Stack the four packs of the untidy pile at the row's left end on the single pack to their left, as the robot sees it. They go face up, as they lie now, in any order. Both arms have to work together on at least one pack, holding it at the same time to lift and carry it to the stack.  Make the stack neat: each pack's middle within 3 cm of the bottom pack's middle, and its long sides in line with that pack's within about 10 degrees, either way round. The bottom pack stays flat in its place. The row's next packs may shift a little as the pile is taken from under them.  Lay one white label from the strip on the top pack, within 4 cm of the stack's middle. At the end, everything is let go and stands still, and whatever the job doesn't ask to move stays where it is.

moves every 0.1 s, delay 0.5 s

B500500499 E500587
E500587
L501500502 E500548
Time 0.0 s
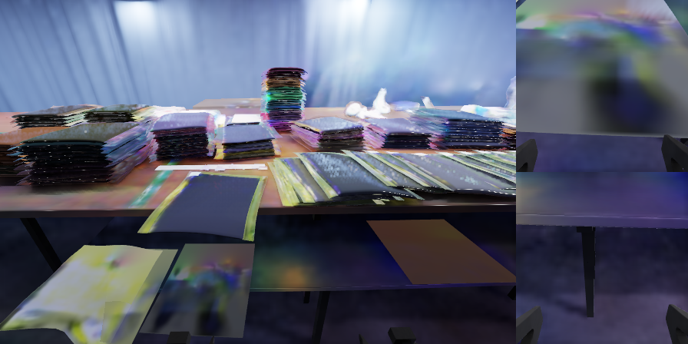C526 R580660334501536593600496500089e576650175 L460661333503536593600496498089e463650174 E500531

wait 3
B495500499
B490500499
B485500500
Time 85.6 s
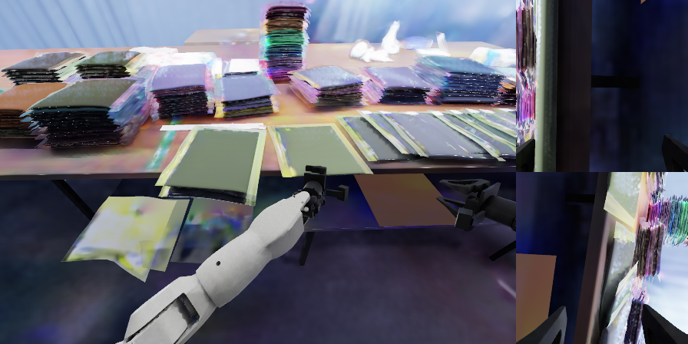C543 R628612351460534585485406531054e647619199 L555635385542535584502592461089e450635271 E500544

L495494506517499501482
L495492508517499501471
L496491508517499501482
L496491506512499501472
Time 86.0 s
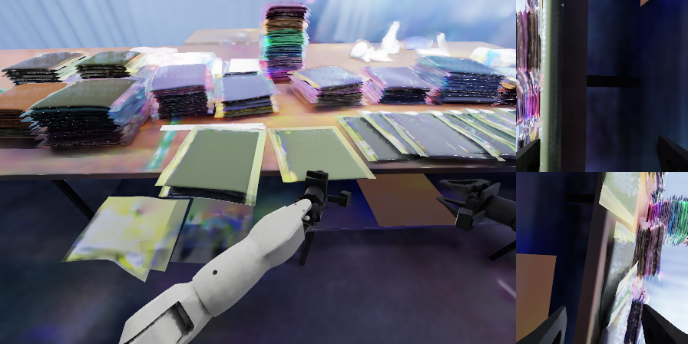C543 R628612351460534585485406531054e647619199 L555633382542528586502595468072e448637268 E500544

L497492504506499501483
L497491503503499500478
L497492503503499501489
L497495503502499501491
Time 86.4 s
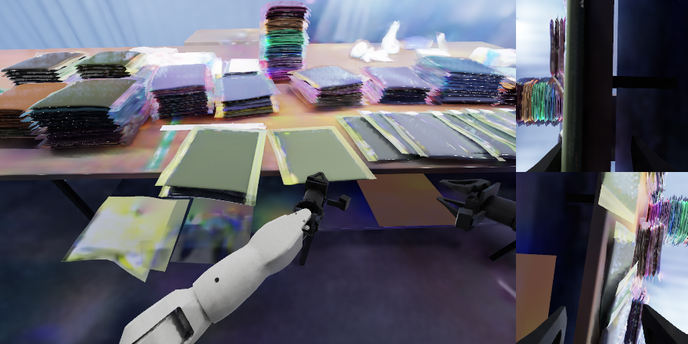C543 R628612351460534585485406531054e647619199 L555629384542506590502600493034e448638266 E500544

L497496503501499500493
L496487503500499500494
L495478503500499501494
L494469503501499502494
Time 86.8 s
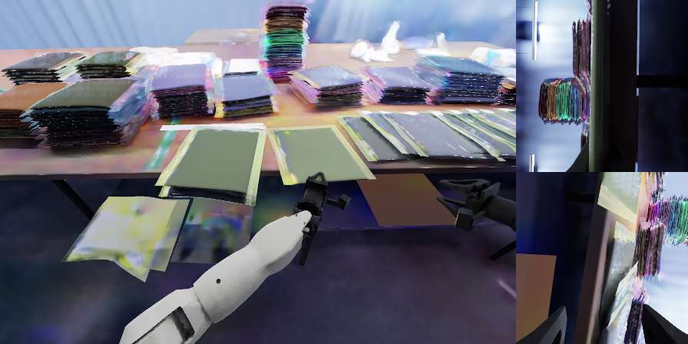C543 R628612351460534585485406531054e647619199 L555626384542499591501600500007e448638266 E500544

L493464504502499503494
L491457505503499502494
L490452505505499501494
L482450504506500497494
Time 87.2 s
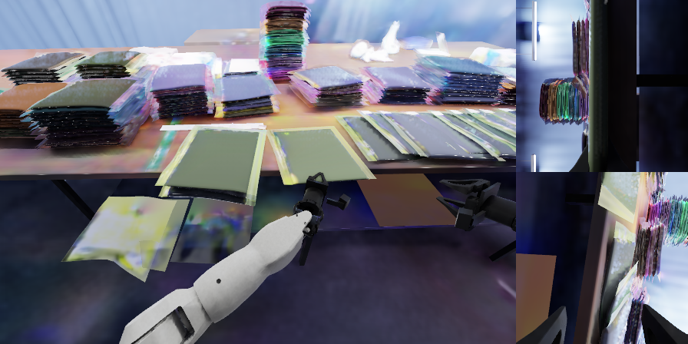C543 R628612351460534585485406531054e647619199 L554626384542502591499600498006e447637267 E500544

L474448504506500494494
L477461506505499495494
L487476505505498498494e497499499
L497486502504499499494e502500499
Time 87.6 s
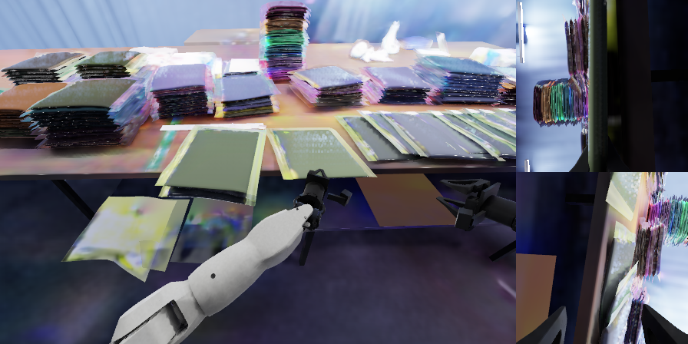C543 R628612351460534585485406531054e647619199 L553619383542508591495600494006e443635270 E500544

L501484500504500498494
L502483499504500498494
L500482501505500498494
L499484502504500499494
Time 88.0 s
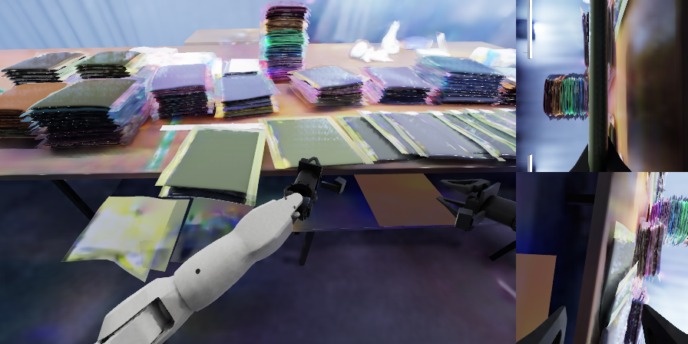C543 R628612351460534585485406531054e647619199 L545609385540504591499600496006e439633271 E500544

L498488502
L499492502
L499496501
hold
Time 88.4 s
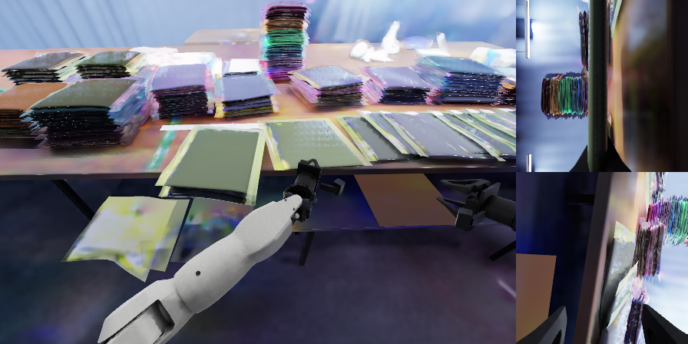C543 R628612351460534585485406531054e647619199 L546610384541503591499600496006e439634270 E500544

hold
hold
L486493498
L473487496500502500494
